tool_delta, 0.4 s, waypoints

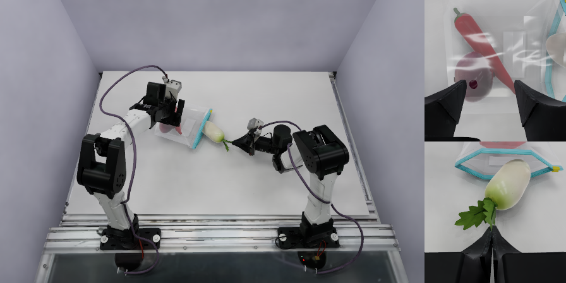R 91 911 526, -94 12 32, 32 -4 95, 1. L -159 864 613, 24 74 63, 94 -2 -33, 65. Camera 967, 0 86 50, 100 0 0

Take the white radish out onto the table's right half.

R505481438492500507499 L500500500500500500499
